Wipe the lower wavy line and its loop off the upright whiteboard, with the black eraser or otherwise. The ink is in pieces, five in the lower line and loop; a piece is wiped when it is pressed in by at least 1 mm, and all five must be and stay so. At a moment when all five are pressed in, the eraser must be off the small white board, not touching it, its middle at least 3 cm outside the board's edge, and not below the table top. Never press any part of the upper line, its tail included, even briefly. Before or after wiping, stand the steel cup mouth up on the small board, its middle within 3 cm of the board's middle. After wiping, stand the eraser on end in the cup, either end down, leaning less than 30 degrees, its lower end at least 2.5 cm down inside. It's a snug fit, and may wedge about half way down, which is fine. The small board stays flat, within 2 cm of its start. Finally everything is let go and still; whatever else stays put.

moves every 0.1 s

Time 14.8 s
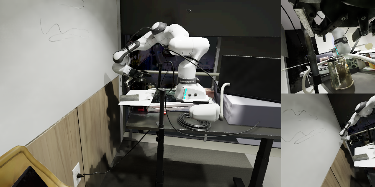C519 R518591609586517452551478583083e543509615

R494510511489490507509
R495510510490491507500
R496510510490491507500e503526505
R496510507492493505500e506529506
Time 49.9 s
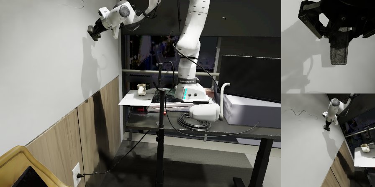C519 R417503588430534563490583445049e567442539

R518501500
R517501500
R516501500e515499498
R514501499e514499499
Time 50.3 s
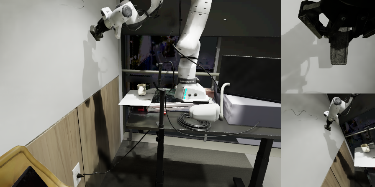C519 R421503589430534564489583445049e570441538

R511501498
R507501496
R505502496
R504502496
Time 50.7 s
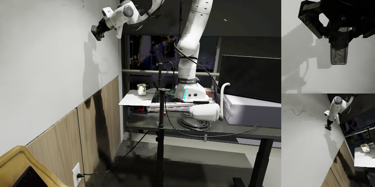C519 R422503589431534564489583445049e572441538

R503502496
R503502496
R503501497
R502500498
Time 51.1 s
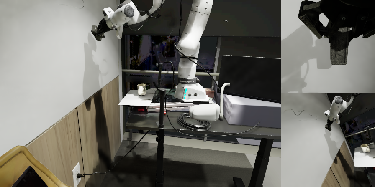C519 R423503589430534562489582443049e573441538

hold
hold
hold
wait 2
R513507498500504501490
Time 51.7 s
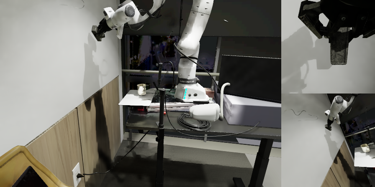C519 R423503588429534562489581442049e574441538

R526514496498508503490
R528514496499508503490
R535515492498511504490
R539516490497514504490
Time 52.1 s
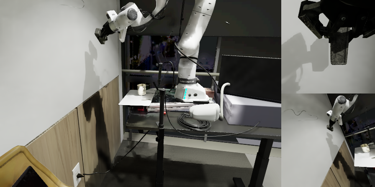C519 R430509586433534565483579441049e577441536

R542518489496516504490
R544520486496518505490
R545522485496519505490
R542520486496518505490
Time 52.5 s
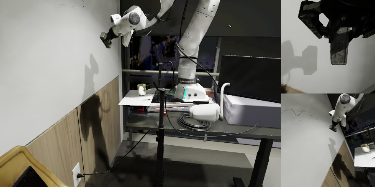C519 R441515582441535573470574440049e583442532

R541521485495519504490
R542522485495520505490
R537520486496518504490
R538522485495518504490
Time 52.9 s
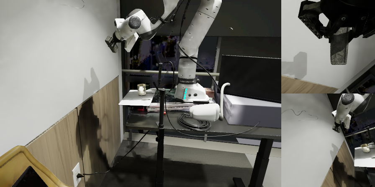C519 R451522576452536580456569443049e586443529

R539523484495519504490
R536521486495517503490
R536522484495518503490
R538524483495519504490
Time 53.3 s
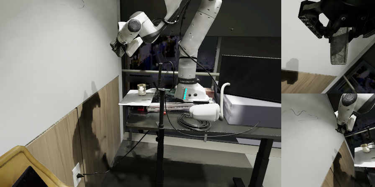C519 R460528571464539585443563447049e587443528

R534522484495518503490
R535525482495518503490
R536529481494519502490
R533528483494517502490
